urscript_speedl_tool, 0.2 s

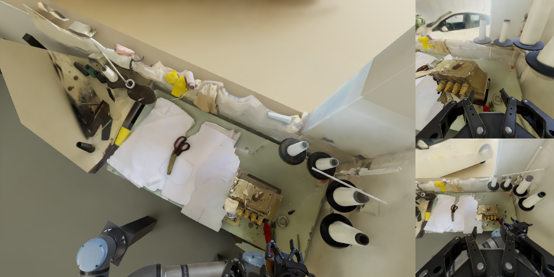R 111 612 -176, 21 89 41, 89 0 -45, 61. L 308 964 -188, 20 64 74, 97 0 -26, 70. Camera 1215, 0 97 24, 100 0 0

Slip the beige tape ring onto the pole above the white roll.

speedl(in_tool([-0.003, 0.001, 0.000, 0.00, 0.00, 0.00]), a=5) # right
rq_move(76) # right
speedl(in_tool([-0.170, 0.110, 0.204, -0.08, 0.15, 0.07]), a=5) # left
rq_move(50) # left
